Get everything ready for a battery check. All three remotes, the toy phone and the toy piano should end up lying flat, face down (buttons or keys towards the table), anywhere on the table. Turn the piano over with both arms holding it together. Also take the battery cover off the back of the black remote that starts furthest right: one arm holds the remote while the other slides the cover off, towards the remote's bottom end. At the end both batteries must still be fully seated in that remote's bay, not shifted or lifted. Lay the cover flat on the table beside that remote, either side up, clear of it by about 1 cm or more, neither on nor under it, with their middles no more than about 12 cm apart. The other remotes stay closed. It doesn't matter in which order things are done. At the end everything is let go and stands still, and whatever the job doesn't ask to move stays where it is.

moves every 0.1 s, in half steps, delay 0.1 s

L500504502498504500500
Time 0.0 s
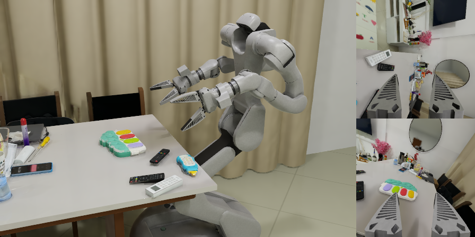C520 R475654758412537471458466584119e635617796 L501636630412534468468406489119e645643692

L500508504496506502500
L500520510488514504500e571466443
L502532516484522504500e587452427
L506546520480528502500
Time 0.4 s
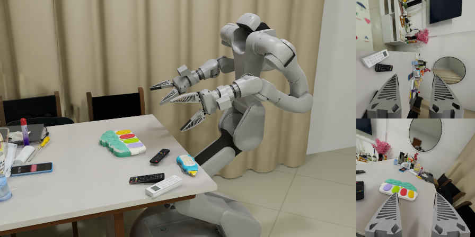C520 R475654758412537471458466584119e635617796 L501637630409529472471404496119e652640687

L506548526478532504500
L506548526476534504500
L506548526476534504500
L506542526478534504500
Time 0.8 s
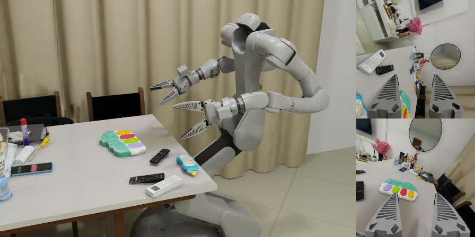C520 R475654758412537471458466584119e635617796 L502644633403521488477404517119e663632675

L506544522476532504500
L506540520476532504500
L506536520476532504500
L506534518474532504500
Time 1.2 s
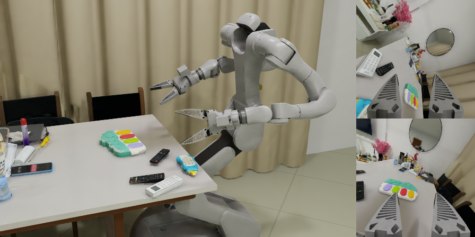C520 R475654758412537471458466584119e635617796 L503651637402517506487408537119e665628663

L506534518476532504500
L506530516476532504500
L506528516474532504500
L506528514474532504479
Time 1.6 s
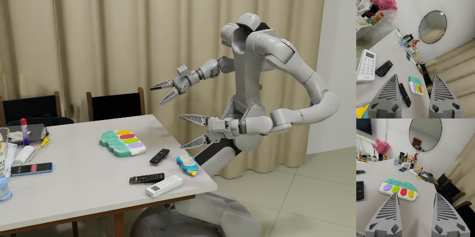C520 R475654758412537471458466584119e635617796 L504657641404516525500416554119e662626651

L506528514474532504479
L506526516474532504491
L506522514474532504500
L506522512474532504500
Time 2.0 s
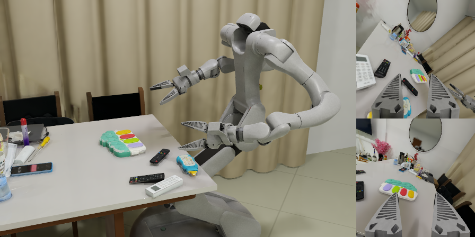C520 R475654758412537471458466584119e635617796 L506662644411519543516427566097e657623638

L506522512474530504500
L506522512474530504500
L506520512474530504500
L506520510472532504500
